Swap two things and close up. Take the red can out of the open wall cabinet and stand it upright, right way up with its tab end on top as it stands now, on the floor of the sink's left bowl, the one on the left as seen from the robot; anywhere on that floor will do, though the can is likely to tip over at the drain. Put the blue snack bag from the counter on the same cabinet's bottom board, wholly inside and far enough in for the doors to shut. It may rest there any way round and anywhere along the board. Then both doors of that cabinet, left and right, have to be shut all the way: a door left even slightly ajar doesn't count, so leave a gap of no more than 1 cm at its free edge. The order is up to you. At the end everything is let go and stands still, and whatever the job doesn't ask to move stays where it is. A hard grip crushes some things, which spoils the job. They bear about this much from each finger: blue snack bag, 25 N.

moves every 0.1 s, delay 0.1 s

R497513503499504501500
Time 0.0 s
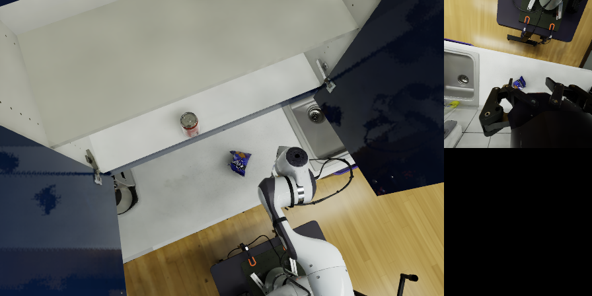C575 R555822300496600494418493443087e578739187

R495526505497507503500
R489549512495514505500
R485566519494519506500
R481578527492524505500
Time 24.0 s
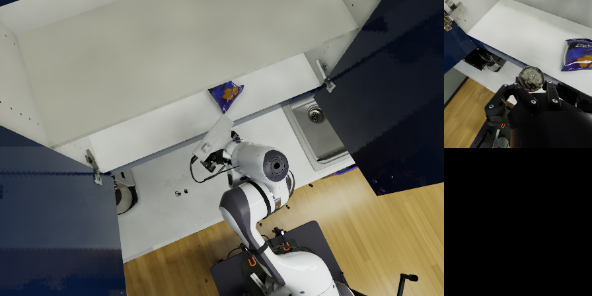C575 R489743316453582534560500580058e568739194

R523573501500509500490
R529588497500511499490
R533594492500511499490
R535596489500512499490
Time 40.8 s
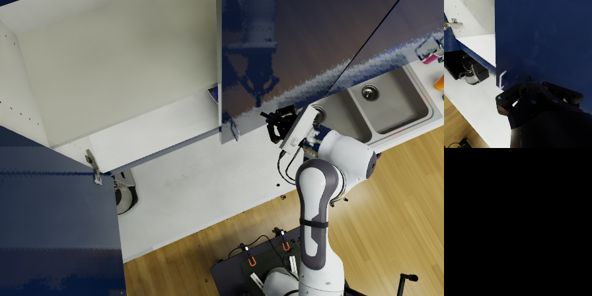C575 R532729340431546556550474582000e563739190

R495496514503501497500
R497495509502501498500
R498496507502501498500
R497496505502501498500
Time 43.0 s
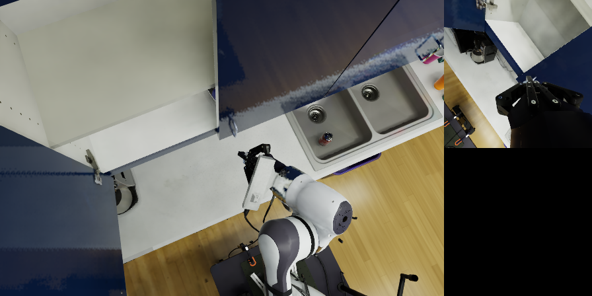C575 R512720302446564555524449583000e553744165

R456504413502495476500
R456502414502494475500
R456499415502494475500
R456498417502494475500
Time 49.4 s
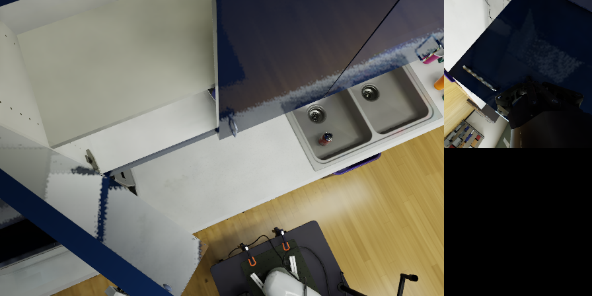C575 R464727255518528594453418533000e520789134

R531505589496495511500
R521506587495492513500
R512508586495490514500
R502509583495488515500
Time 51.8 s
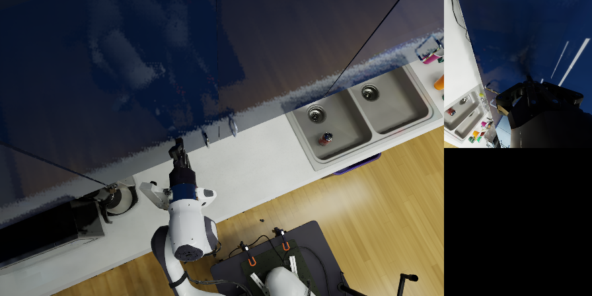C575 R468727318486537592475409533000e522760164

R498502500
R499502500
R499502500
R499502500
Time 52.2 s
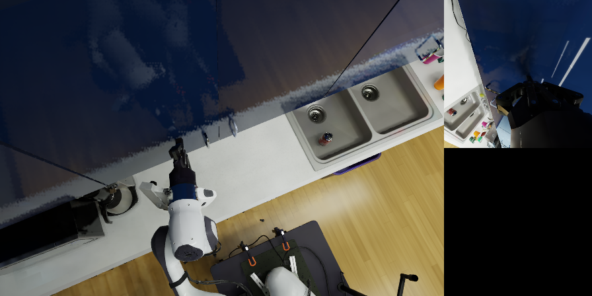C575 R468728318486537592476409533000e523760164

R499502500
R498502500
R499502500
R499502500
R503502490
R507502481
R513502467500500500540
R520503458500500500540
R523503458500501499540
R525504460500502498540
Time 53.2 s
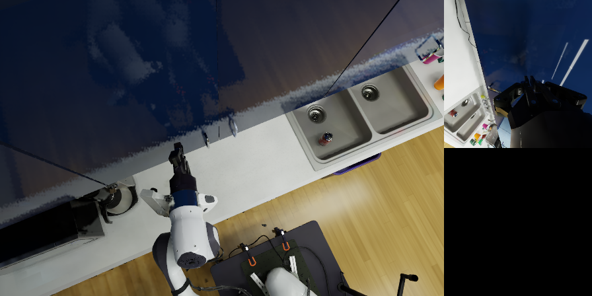C575 R468727312483538591477409534016e525760160

R525504464501503498540
R525504468501503497540
R524504472502503497540
R522503475502502497540
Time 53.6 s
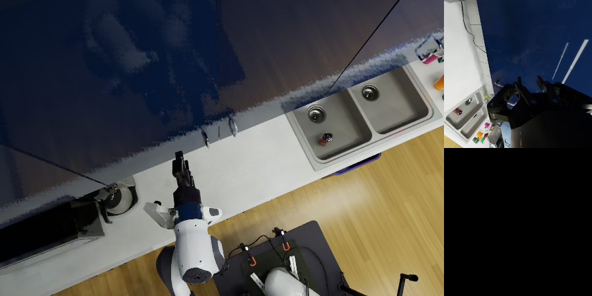C575 R471727304483539591477409534051e528761153

R520502480501502498532
R519502482501502498523
R518501482501502498514
R518501482501502498505
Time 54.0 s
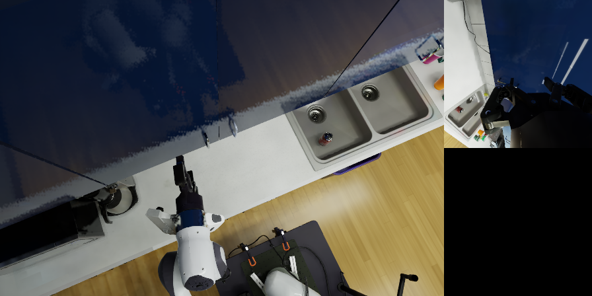C575 R472728300483538591477409534085e529763149

R518501480
R518501480
R516501483
R515501486
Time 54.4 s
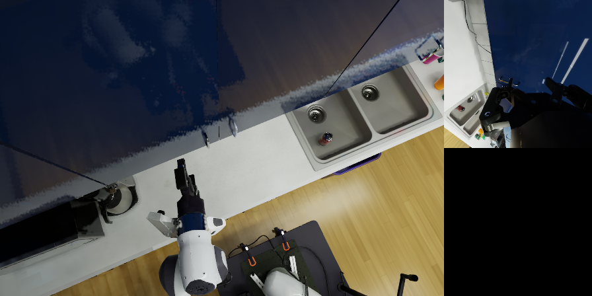C575 R473728298484538591477409534087e529764147

R515502488
R514501489
R514501489
R511500490
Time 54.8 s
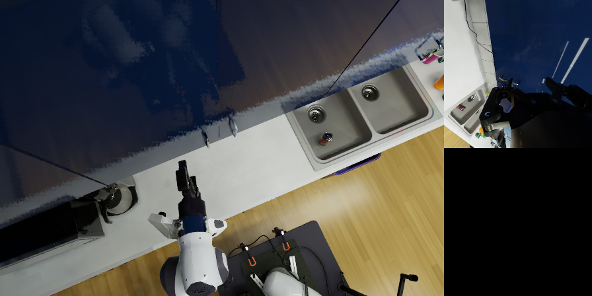C575 R475728297485538591477409534087e530765146

R507501492
R503501496
hold
hold
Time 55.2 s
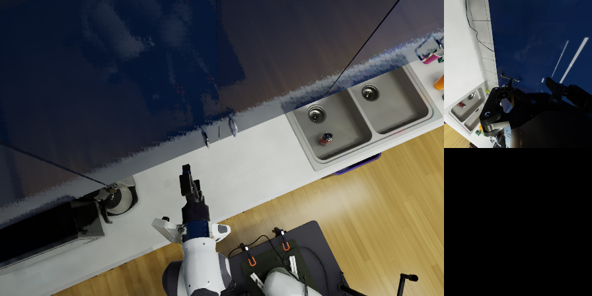C575 R477728294486538592476409534087e530767144

R499500502
R499499503
R499499502
R499499502
R499499502
R499499502
R499499502
R499499502
R499499502
R499498502
R498498502
R498498501
R498498501
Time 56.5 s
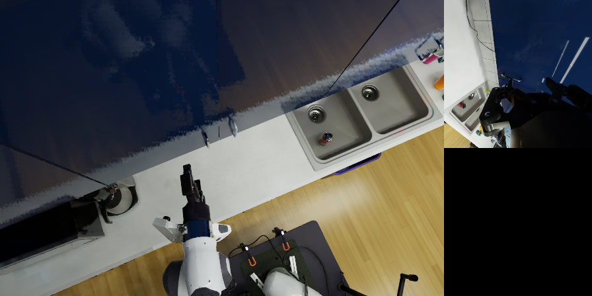C575 R478729295486538591476409534087e530767143

R498498500
R498499500
hold
hold
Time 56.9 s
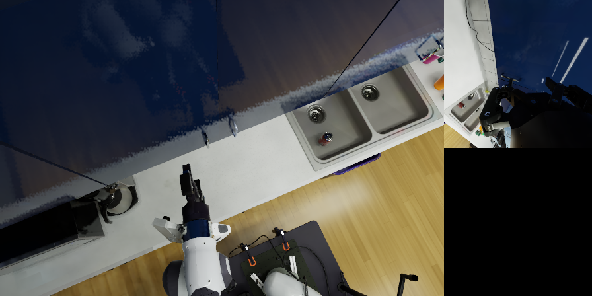C575 R477728295485538591476409534087e530767144

hold
hold
hold
hold
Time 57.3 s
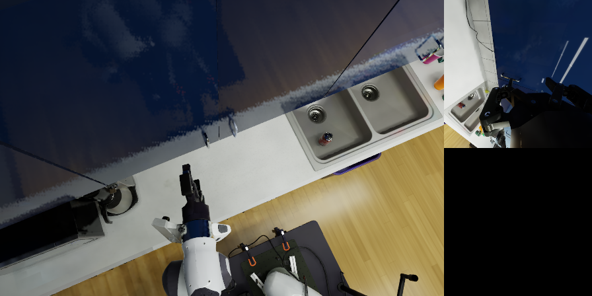C575 R477728295485538591476409534087e530767144

done
